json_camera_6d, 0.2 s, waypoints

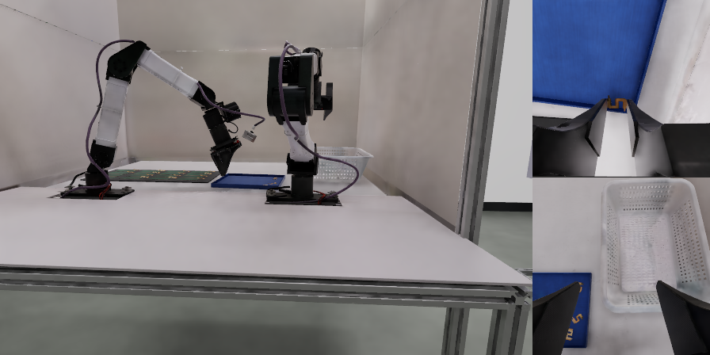R 149 -214 1093, 14 26 96, 99 3 -15, 94. L -140 -22 1070, 39 91 16, 1 17 -99, 27. Camera 226, 0 -98 -18
{"right": {"position": [0.149, -0.214, 1.093], "rotation": [0.070, -0.965, 0.254, 0.988, 0.032, -0.151], "gripper": 0.094}, "left": {"position": [-0.140, -0.022, 1.070], "rotation": [0.922, -0.384, -0.053, 0.013, 0.166, -0.986], "gripper": 0.027}}

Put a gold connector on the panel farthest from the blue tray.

{"right": {"position": [0.149, -0.214, 1.093], "rotation": [0.070, -0.965, 0.252, 0.988, 0.032, -0.153], "gripper": 0.094}, "left": {"position": [-0.181, -0.040, 1.092], "rotation": [0.899, -0.426, 0.101, 0.192, 0.176, -0.965], "gripper": 0.020}}
